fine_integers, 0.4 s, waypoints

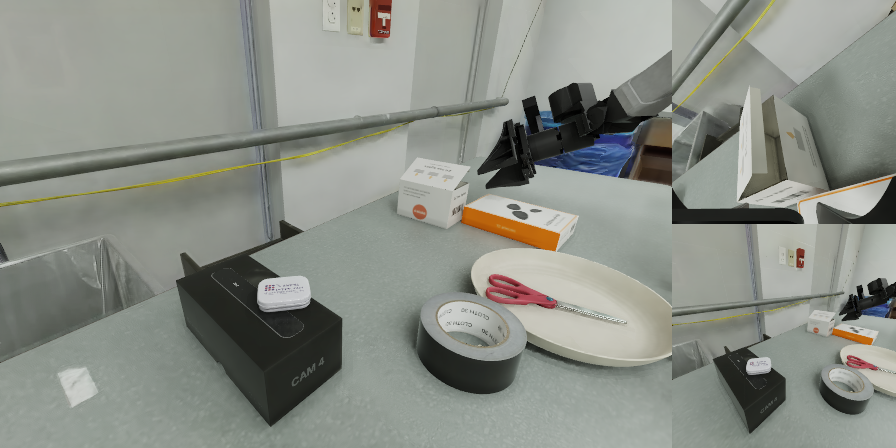R 485 -182 106, 89 20 -42, -16 -73 -67, 59. Camera 280 565 317, 59 -69 -42, -76 -65 0
48487,-18192,10635,-21708,6799,-12591,5864

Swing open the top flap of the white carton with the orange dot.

48457,-15305,11767,-18281,11460,-11963,5900
